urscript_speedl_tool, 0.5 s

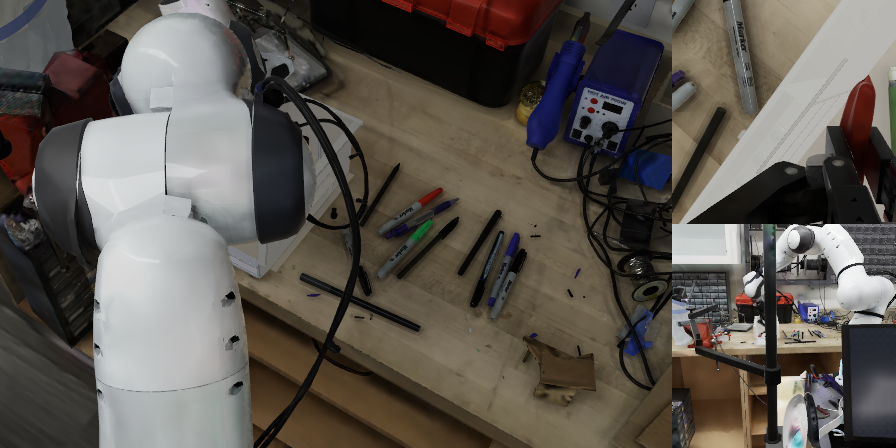R -73 994 835, 32 93 -18, -95 32 -6, 14. Camera 1072, 0 79 62, 100 0 0

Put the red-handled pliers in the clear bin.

speedl(in_tool([0.001, 0.014, 0.027, 0.06, -0.16, 0.04]), a=5)
rq_move(255)
